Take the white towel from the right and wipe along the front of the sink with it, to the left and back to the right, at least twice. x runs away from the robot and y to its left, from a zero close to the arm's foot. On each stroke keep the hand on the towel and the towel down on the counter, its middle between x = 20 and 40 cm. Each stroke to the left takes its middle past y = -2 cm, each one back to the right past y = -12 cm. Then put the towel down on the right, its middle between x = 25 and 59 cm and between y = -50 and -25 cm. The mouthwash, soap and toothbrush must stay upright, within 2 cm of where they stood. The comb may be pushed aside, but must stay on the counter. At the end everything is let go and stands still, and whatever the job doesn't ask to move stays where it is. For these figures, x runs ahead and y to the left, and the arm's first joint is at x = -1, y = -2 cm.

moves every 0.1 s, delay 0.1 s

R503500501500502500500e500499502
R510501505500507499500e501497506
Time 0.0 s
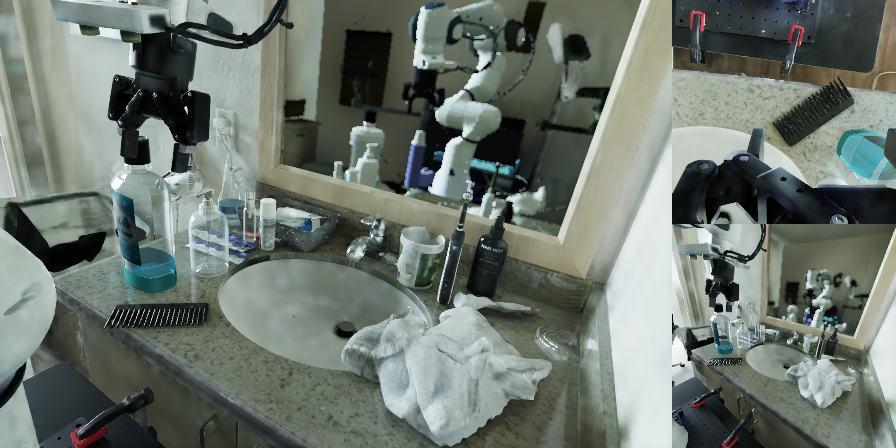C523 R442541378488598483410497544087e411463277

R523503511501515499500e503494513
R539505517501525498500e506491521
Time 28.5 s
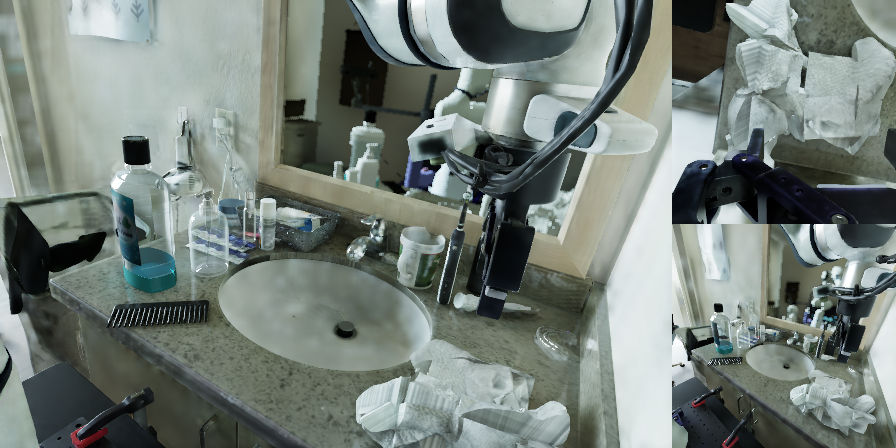C523 R545557341500600500533500595087e436456303

done
